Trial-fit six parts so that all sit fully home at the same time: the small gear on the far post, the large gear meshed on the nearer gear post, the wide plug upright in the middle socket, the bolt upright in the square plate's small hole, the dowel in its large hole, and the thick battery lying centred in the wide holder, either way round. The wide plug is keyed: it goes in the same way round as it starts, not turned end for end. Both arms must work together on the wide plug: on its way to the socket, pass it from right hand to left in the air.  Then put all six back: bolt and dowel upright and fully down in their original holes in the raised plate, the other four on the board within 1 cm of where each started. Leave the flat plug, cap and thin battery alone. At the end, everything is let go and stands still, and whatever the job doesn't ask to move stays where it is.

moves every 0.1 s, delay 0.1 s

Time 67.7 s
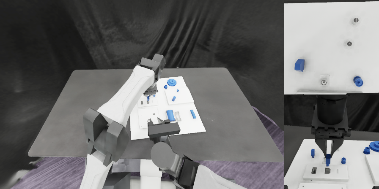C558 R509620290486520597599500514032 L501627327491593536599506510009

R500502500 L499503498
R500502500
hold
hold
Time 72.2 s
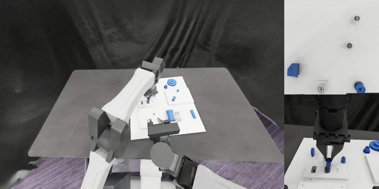C558 R509620290487521597599499514032 L502632328492593536599505510009

L501511498
L500505498
L500499498500500500491
L499494498
L499488497501499500491
L499488497
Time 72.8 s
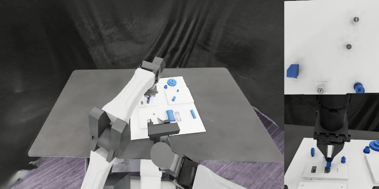C558 R509620290487521597599499514032 L503632329492593536599505510009

L499489497
L499489497
L498489497
L499489497
L499489497
L499489497
L499489497
L498489497
L499490497
L498490497
L498490499
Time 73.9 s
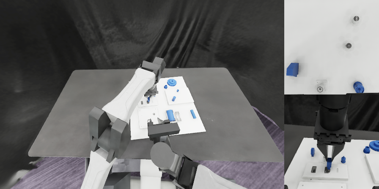C558 R509620290487521597599499514032 L503631328492593536599505511009

L497493500
L497497500
L497501501
L497503501
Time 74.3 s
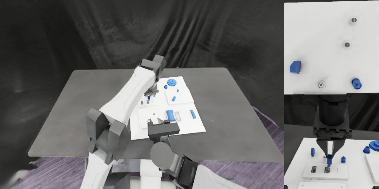C558 R509620290487521597599499514032 L503628328492592537599504511009

L498503500
L498503500
L499503500
L499502501
hold
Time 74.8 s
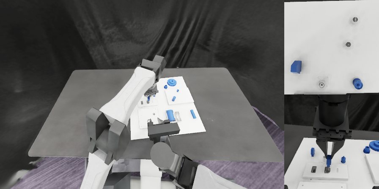C558 R509620290487521597599499514032 L503629328492593537599505511009

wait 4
L499500498499501500491
L499499495
L499499494498502500491
L499498495
L501494499
L502493499
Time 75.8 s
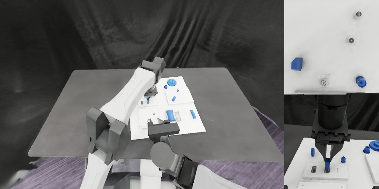C558 R509620290487521597599499514032 L502630326490593535599506510009

L502494499
L502494499
L501494499
L502494499
L502497499
hold
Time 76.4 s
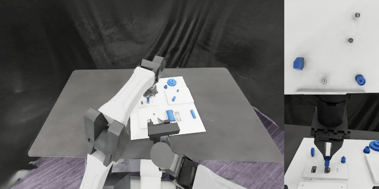C558 R509620290487521597599499514032 L502628326491593536599506510009

hold
L501502500
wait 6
L500504501
L500506500499499501491
L500508500
L500510500498499501491
L499512500
L499515500498499502491
L500517500497499502491
L499520499496499502491
L499520501497499502491
L500520501497499502491
L501521502497499502491
L501521503
L501521504498499501491
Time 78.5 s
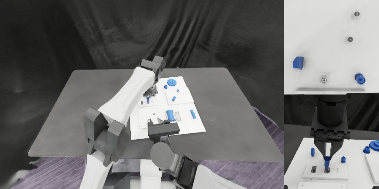C558 R509620290487521597599499514032 L502629326491593535599506509009

L501519504
L502518504
L503518504499500501491
L502520504
L502521504
L501521504
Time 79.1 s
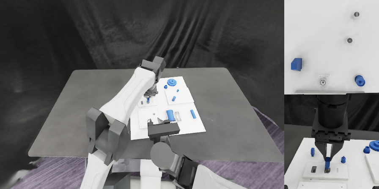C558 R509620290487521597599499514032 L502630327491593535599506509009

L501521503
L501521503
L501520503
L501520503
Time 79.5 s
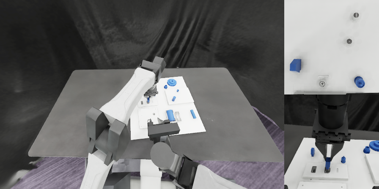C558 R509620290487521597599499514032 L502630327492593536599505509009

L500519502
L500515501
L499512500
L499512500
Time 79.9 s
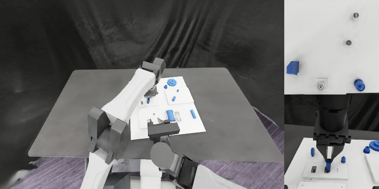C558 R509620290487521597599499514032 L503632327491593536599506509009

L500506500
L500500499500500500491
L500494499
L500489499501500500491
L499489499
L499489499
L499489499
L499489499
L499489499
L499489499
L499489499
L499490499
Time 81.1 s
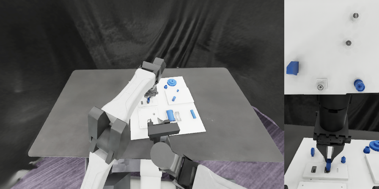C558 R509620290487521597599499514032 L503631327491593536599506509009

L499491499
L499493498
L500493499
L500493500
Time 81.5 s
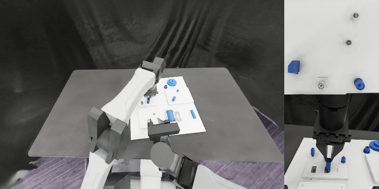C558 R509620290487521597599499514032 L502631327491593535599506509009

L501493500
L501495500
L500496500
L500496500
L500496500
L500497500
L500497500
L500497500
L500497500
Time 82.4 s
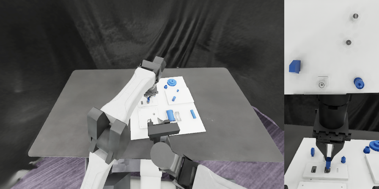C558 R509620290487521597599499514032 L503630327492593536599506509009

hold
hold
L500503499
L500503499
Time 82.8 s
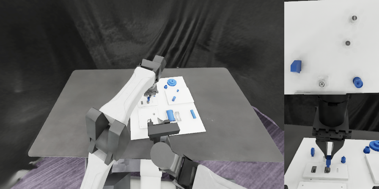C558 R509620290487521597599499514032 L503629327492593536599505509009

L499502499
L499500499
L499498499501499500491
L499496499
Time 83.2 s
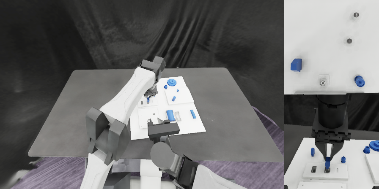C558 R509620290487521597599499514032 L502630326491593535599506509009

L500496501
L502497503503499499491
L502498505503499499491
L503499505503499499491
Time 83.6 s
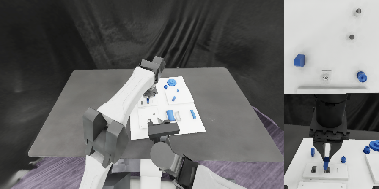C558 R509620290487521597599499514032 L501629325491593534599506509009

L503499506503499499491
L503499506503499499491
L502499505
L502500504
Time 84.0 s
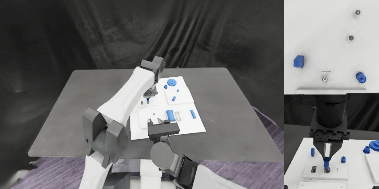C558 R509620290487521597599499514032 L502629326492593536599506509009

L501500502
hold
hold
hold
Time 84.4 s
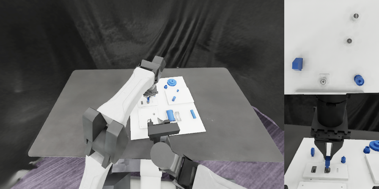C558 R509620290487521597599499514032 L502629326492593537599505510009

hold
L497503500
L496505500499500501491
L496507500
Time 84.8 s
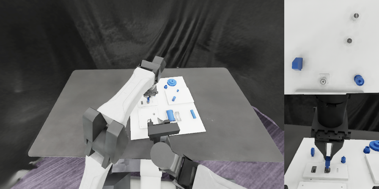C558 R509620290487521597599499514032 L502629326491593536599505510009

L497507501499500501491
L497509501
L497509501498500501491
L497511501
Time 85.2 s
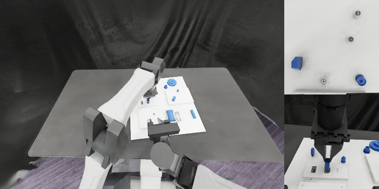C558 R509620290487521597599499514032 L502630326491593536599505510009

L497513500497500502491
L497513501497500502491
L497513501497500501491
L497514502
L498514502
L498515502
L498515503
L498516503
L499516504
L499518504
L498519503497500501491
L497522502496500502491
L497522502496500502491
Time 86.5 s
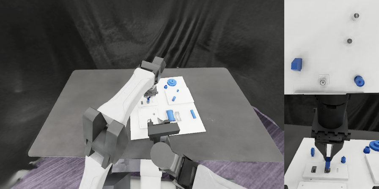C558 R509620290487521597599499514032 L502629326492593537599505510009

L498522501496500502491
L497522502496500502491
L497522502496500502491
L498519501497500502491
L499512500
L500504501
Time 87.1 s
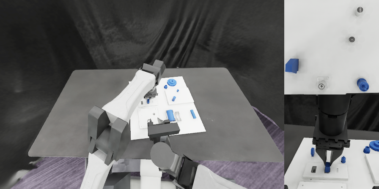C558 R509620290487521597599499514032 L502634326490593534599507510009

L500502501
L500502501
L500502501
L500502500
L500502500
L500502500
L500502500
L500502500
L500502500
L500502500
L500502500
L500502500
L500502500
L498502497502500498492
L497503493504500497492
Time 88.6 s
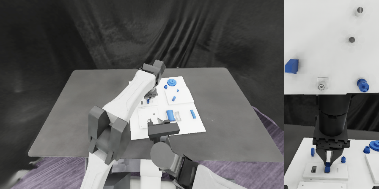C558 R509620290487521597599499514032 L502634326490593535599507510009

L497503493504500497492
L495503491503500498492
L494503488503500498492
L494503488
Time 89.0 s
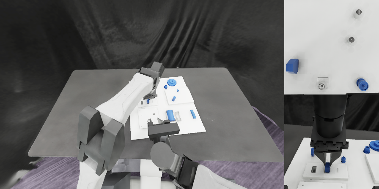C558 R509620290487521597599499514032 L502634326494590542599502510009

L493503486502500499492
L492503483501500499492
L492503483
L492503484
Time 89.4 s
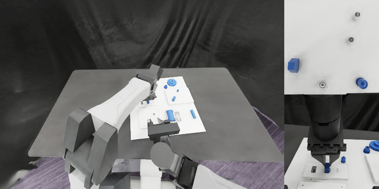C558 R509620290487521597599499514032 L502634326498587549599497510009

L491504484496500502492
L491504483495500502492
L491504483495500502492
L491504483494500503492
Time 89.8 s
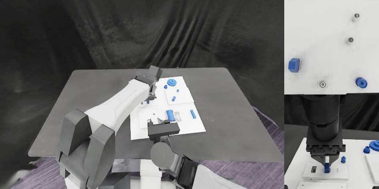C558 R509620290487521597599499514032 L502634326498587550599496510009

L491504483494500503492
L492504483494500503492
L491504483494500503492
L492504483494500503492
L492504483494500503492
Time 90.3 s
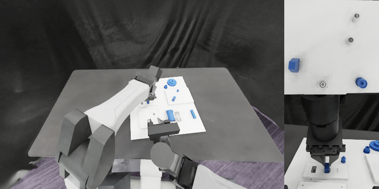C558 R509620290487521597599499514032 L502634326498586550599496510009

L492504483494500503492
L491504483494500503492
L496498492497500501492
L500491500500500500492
L501491499500500500518
